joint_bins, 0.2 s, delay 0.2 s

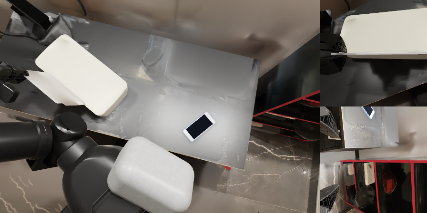R joints 32 -8 -59 -140 -1 43 78, 273 -443 208, 75 31 -59, 39 -92 2, 92. L joints 144 17 78 -117 -8 -36 -4, -3 605 277, 30 12 -95, -95 -8 -31, 4. Camera 149 13 1102, 15 15 -98, 70 -72 0

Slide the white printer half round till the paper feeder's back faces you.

128 128 128 128 128 128 128 255 132 124 122 124 129 127 132 0
